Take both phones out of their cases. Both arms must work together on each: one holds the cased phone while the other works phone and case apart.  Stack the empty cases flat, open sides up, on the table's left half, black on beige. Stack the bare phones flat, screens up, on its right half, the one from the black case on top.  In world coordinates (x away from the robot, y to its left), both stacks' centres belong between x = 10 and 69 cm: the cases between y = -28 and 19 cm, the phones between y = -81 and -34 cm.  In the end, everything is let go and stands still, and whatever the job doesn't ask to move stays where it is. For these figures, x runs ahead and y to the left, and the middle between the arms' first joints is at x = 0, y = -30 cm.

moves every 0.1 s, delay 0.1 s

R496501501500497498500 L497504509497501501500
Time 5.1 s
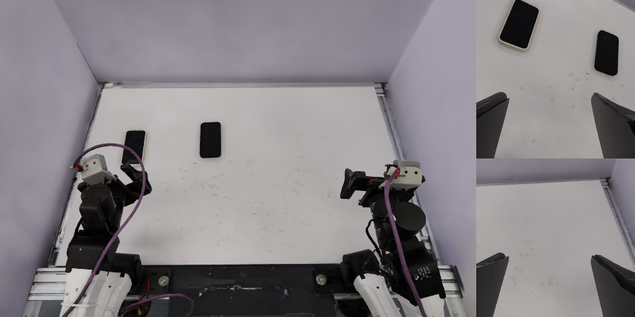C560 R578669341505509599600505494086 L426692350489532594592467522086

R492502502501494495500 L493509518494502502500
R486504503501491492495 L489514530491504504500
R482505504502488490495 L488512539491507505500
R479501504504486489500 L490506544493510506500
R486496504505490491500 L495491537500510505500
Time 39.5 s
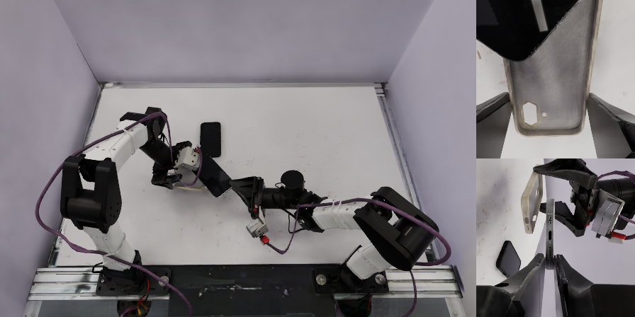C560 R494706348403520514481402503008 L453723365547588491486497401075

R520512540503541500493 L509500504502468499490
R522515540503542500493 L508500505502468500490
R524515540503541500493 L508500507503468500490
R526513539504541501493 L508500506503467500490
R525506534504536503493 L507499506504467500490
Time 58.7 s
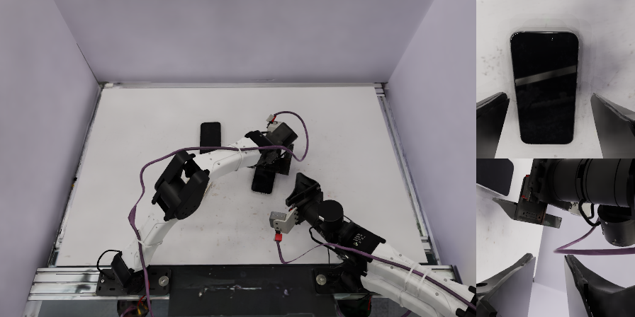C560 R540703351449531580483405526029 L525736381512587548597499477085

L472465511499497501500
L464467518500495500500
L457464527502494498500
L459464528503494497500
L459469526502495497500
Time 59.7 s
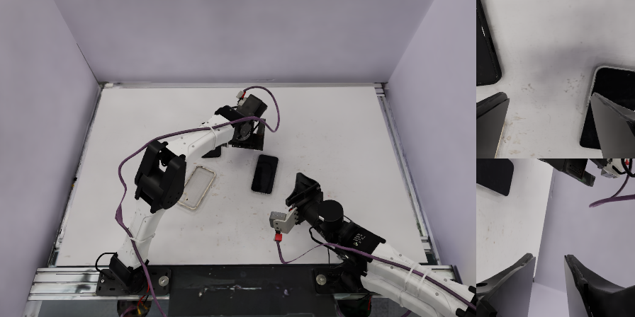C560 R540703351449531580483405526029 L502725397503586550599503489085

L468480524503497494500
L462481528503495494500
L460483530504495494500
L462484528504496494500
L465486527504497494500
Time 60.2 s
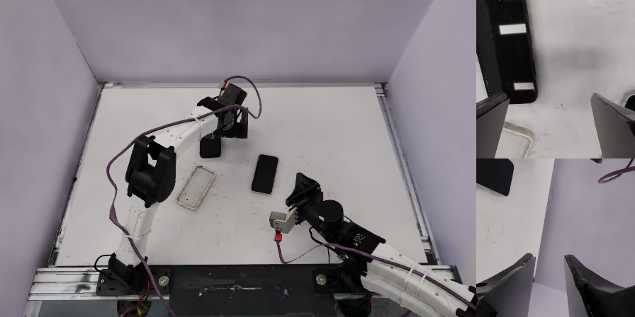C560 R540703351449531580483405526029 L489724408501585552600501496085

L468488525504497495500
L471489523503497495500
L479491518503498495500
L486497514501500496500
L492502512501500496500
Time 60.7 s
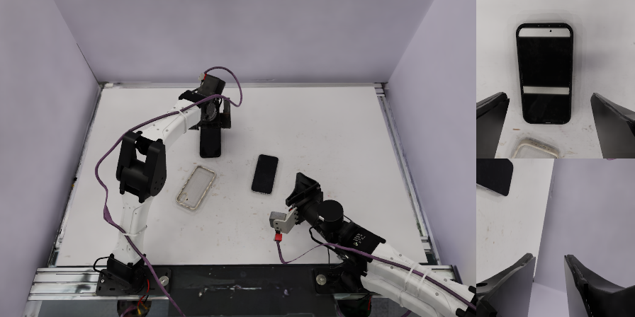C560 R540703352449531580483405526029 L476723416499584554600500503085

L495506511500501496500
L495509510499500497500
L495511509499500497500
L496508507499500497500
L498507505499501497500
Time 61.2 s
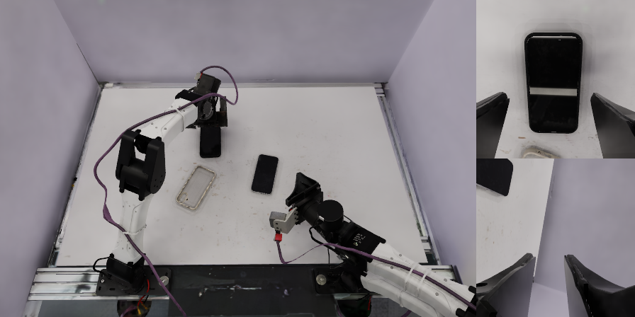C560 R540703352449531580483405526029 L474725419499584554600499504085

L500507505499501497500
L500510504498501497500
L500512504498501498500
L500509504498501497500
L500504504499500497500
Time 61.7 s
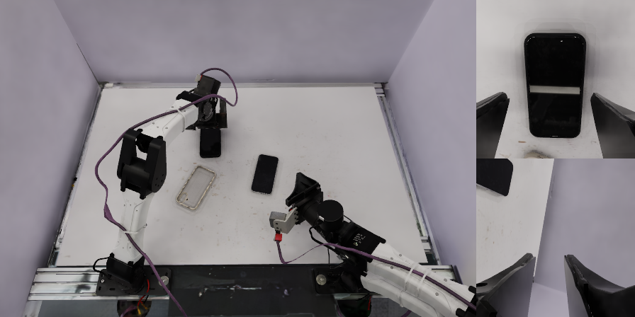C560 R540703352449531580483405526029 L473729419498585553600500503085

L500500504500500497500
L500499504500500497500
L499499504500500497500
L499499503500500497500
L499500503
L500501502
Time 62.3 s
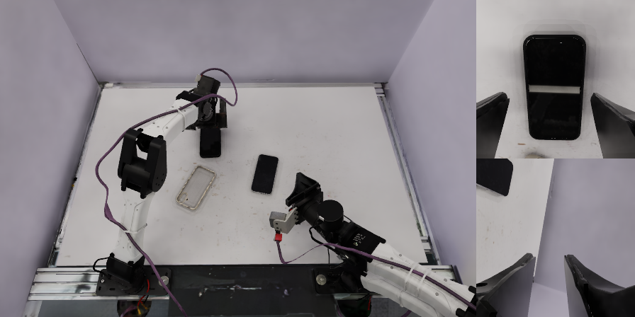C560 R540703352449531580483405526029 L473729420499585552600499503085

hold
L502501500
hold
hold
hold
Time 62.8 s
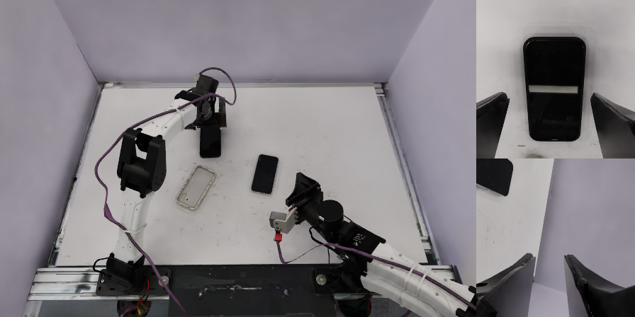C560 R540703352449531580483405526029 L473729420501585552600497503085

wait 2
L502506501
L504510504500500500500
L505512505
L505512504
L504508504
L504504505
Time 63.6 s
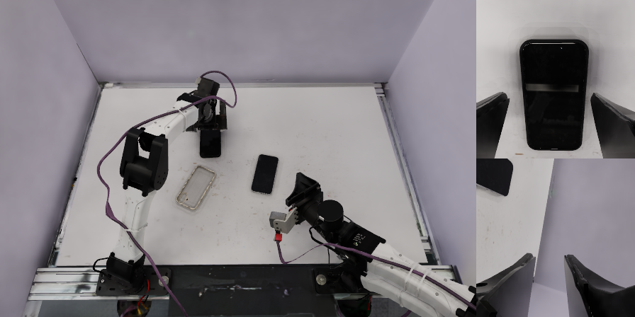C560 R540703352449531580483405526029 L473733421500586551600498503085

L504503504
L503506502500500500500
L503509500
L502508500
L502505500
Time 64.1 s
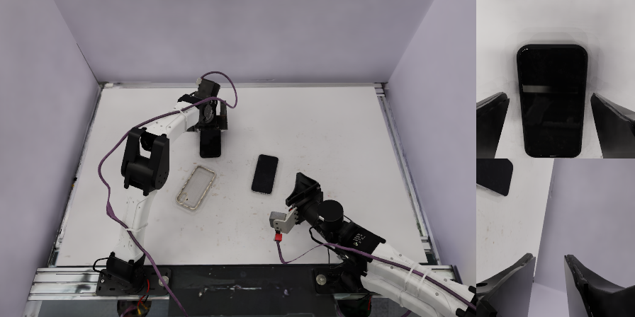C560 R540703352449531580483405526029 L474735422500585552600498503085

L502502500
hold
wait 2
L502505499499499500500
L502508500498499501500
L502511500
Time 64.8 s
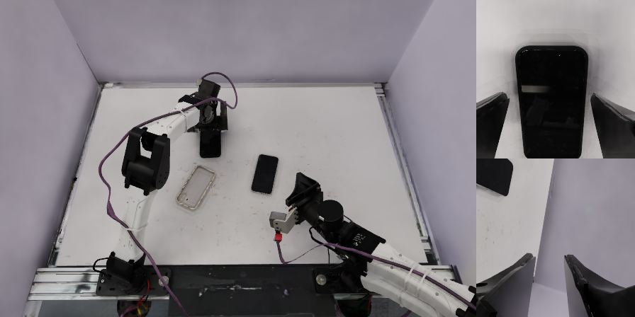C560 R540703352449531580483405526029 L474736422501585552600497503085

L501511500
L501509498498500501500
L501505499
L501505499
L501505500499500501500
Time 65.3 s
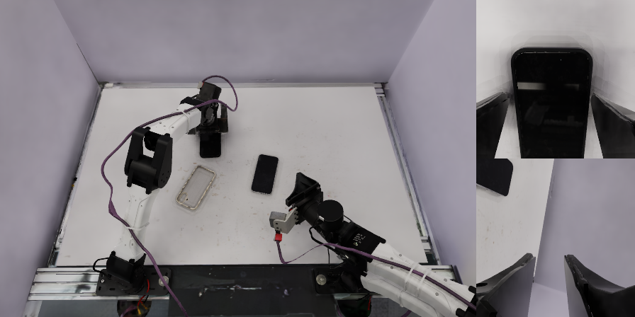C560 R540703352449531580483405526029 L474740422500587550600498504085

L502503500
L502502500
L501501500
L501501499
L501501499
L501502499
L501502499
hold
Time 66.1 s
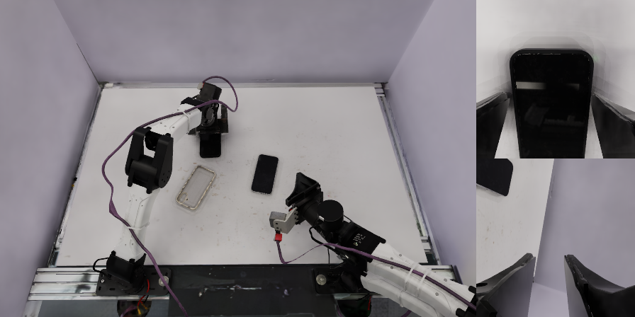C560 R540703352449531580483405526029 L474741422500587550600498504085

hold
L500501498
L500501498
hold
L500501498
L500501498
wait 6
L500501499499500500460
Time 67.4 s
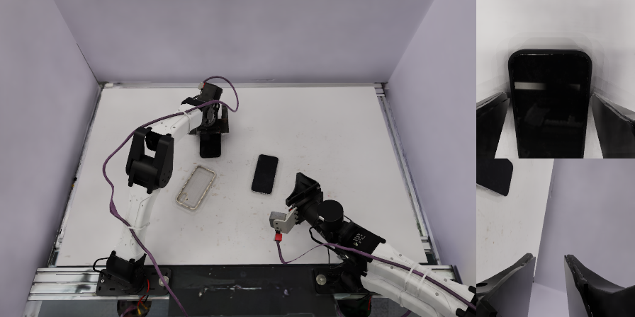C560 R540703352449531580483405526029 L474741422499587550600499504085

L500501499499500500460
L500501499499500500460
L500501500500500499460
L500501500500500499460
R496499501500496501500 L500495500
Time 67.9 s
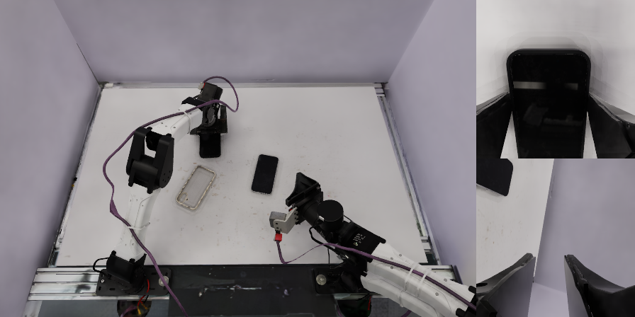C560 R540703352449531580483405526029 L474741422499587550600499504075

R491498502500493502500 L500488500
R480496502500485503500 L500475499
R471494502501478504500 L499462499
R463492502502472505500 L497455491501495499490
R458488501503469506500 L495451484503489498490
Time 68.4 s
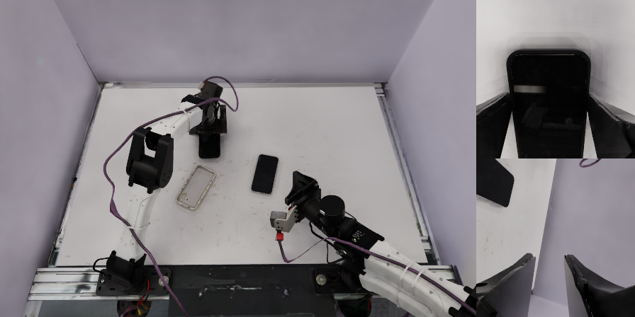C560 R537704353441531574482405526029 L474739420498589546600500504075

R455484498504468508500 L492454471503483498490
R455481496505468508500 L488450463505479498490
R463482495505473508500 L489447471508480498490
R466480495506474508500 L487447474509479498490
R467481495506474507500 L486452474510477498490
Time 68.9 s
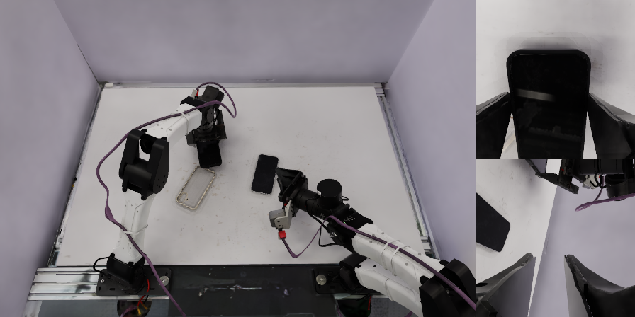C560 R525704355420529553481404522029 L472734407491592539598501521075

R471485495504476506500 L484461475508479499490
R471487495504476506500 L483463469506478499490
R470487494504475506500 L484462468507477499490
R474490494503477505500 L484464471507479499490
R473490494503477505500 L483463467507478500490
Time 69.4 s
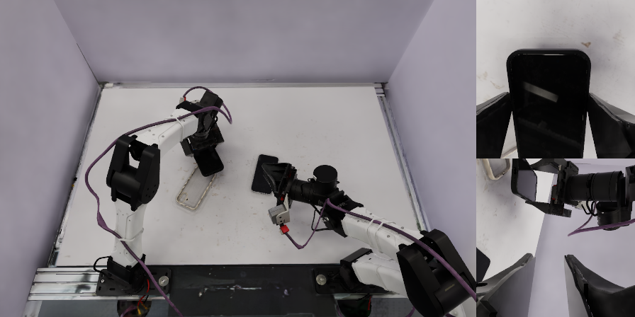C560 R516701357408522532482403516029 L469729394483592535590500543075

R474490493503476505500 L483463466507476500490
R476493492502478505500 L483467470506479500490
R476494493501477504500 L481469465505478500490
R476495492501476505500 L480470463505477500490
R479495493501478504500 L480473465505479501490
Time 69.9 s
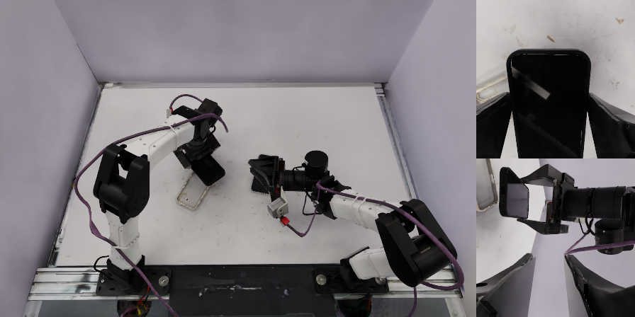C560 R506697358402516510485402509029 L466723382476592530578499563075

R480498492500479504500 L481471464505479501490
R482499490500480503500 L481473466505480501490
R482499491499480503500 L480475467504480502490
R487502491499484502500 L482478474504485502490
R487508489497488500500 L483481480504488503490
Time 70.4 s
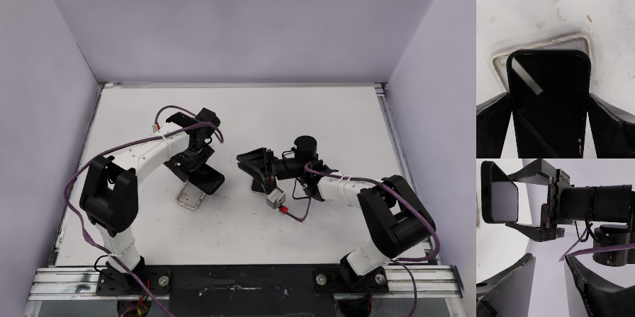C560 R499695359401511491489401503029 L464719370471593525563499578075

R488513487496490499500 L484483484504490503490
R486515487496492499500 L484484485504492503490
R486514488496492499500 L485484487504493503490
R489512489497494500500 L486484489504494502490
R490510490497495500500 L487484492504496502490
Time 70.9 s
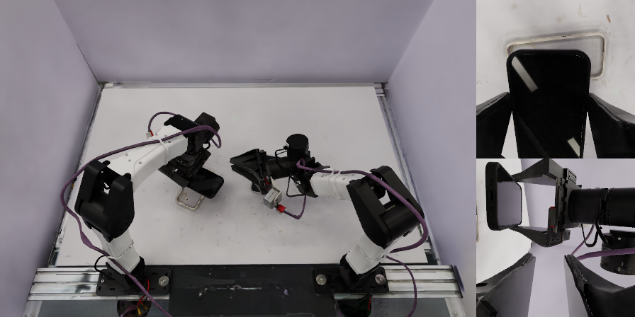C560 R495697358402510482490401502029 L462717364468593520553499585075

R491509491497496499500 L488486494504498503490
R491511490496497499500 L488487495504499503490
R492512491495497498500 L488487495504500503490
R494511493495498498500 L488487496504500503490
R496512495494499497500 L489487496504500503490
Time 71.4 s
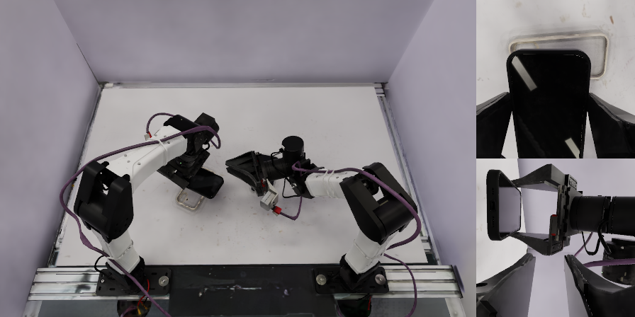C560 R492698357403508479492400499029 L462716363468593520551499586075

R498510496494499497500 L490487497504500502490
R498510496494499497500 L493491499503500502490
R498510495494499497500 L495497499
R498510496494499497500 L498502500
R498509496494499497500 L500503501
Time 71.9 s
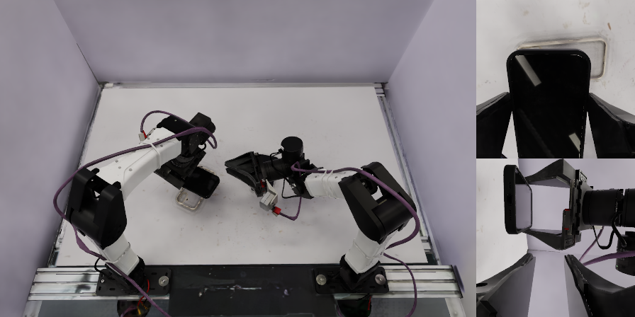C560 R491698356403508479492400499029 L459712362466591524551496586075

R499508497495500498500 L501503501
R500506498496500498500 L501503501
R501504499 L501503501
R501503499 L501503501
R501502499 L501503501
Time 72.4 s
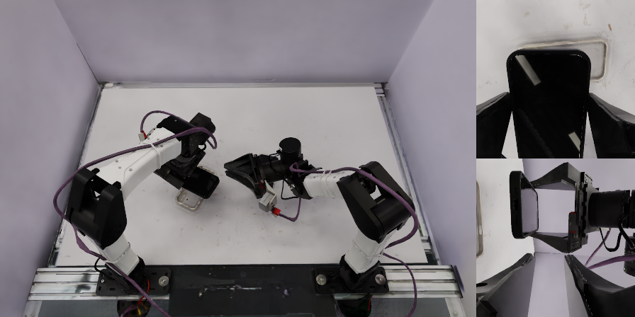C560 R491700356403509478490401504029 L459712362466591524551497586075

L501503501
L501503501
L501502501
hold
hold
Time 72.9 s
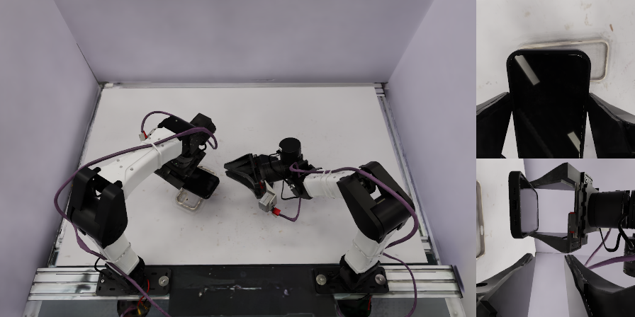C560 R491700356403510478489401504029 L459713362465591523551498586075

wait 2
R496502497
R492503495501500500500
R490504494
R490504495502499501500
R491505497
R492505498
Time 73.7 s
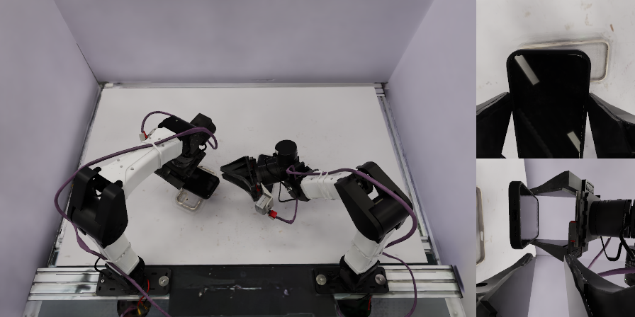C560 R488701354403510477489401503029 L459713362465591523551498586075

R493503498
R494502498
R495503499
R496503499
R498503499
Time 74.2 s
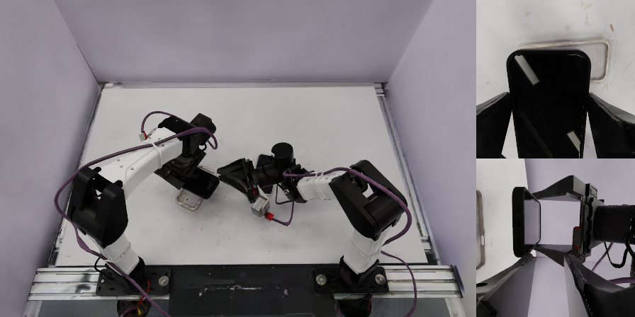C560 R486703353403510477489401503029 L459713362465591523551498586075

hold
hold
hold
hold
R499504500
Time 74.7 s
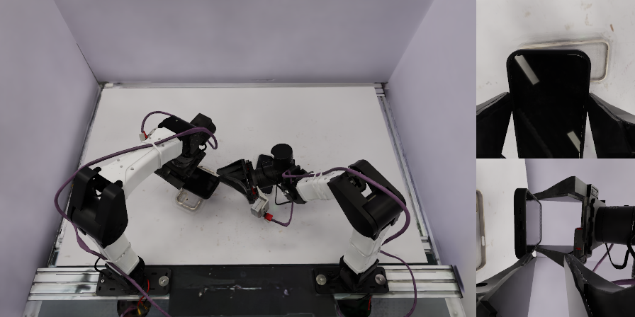C560 R486703353403510477489401503029 L459713362465591523551498586075

R500507500
R500510500
R501510500
R501509500
R501512500
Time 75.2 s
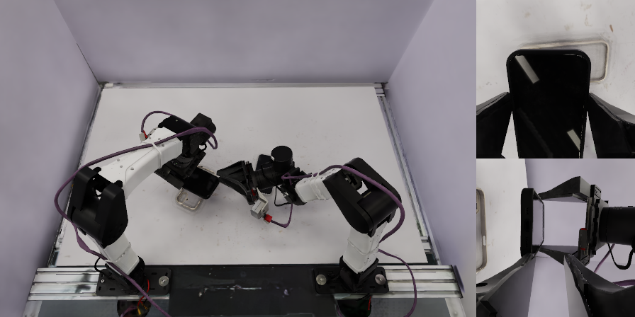C560 R485705353403509477490400501029 L459713362465591523551498586075

R501513500
R501513500
R502510499
R502507499
R502505499
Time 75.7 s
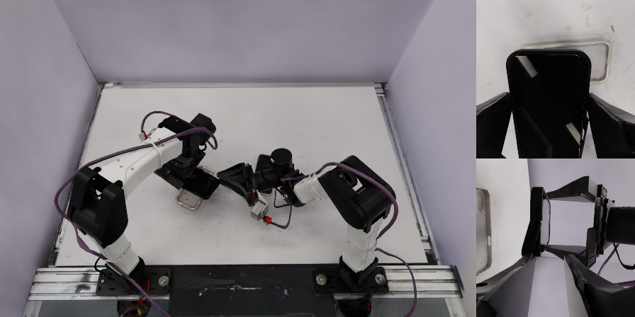C560 R485708353403509477491400501029 L458713362465591523551498586075

R501505500
R501505500
R501505500
R501504500
R501504500
R501503500
R501503500
R501503500
R501502500
hold
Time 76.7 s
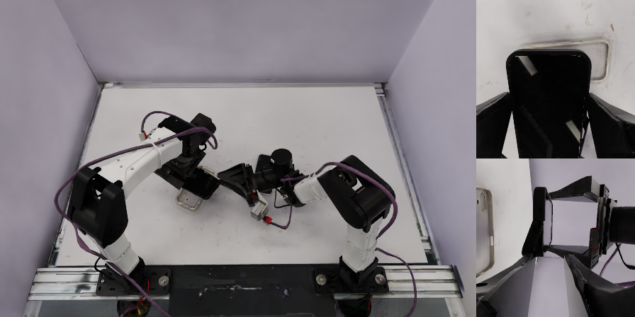C560 R486709353403509478490401502029 L459713362465591523551498586075

hold
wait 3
R496499498
R492498497
R489498497502500501500
R485497496
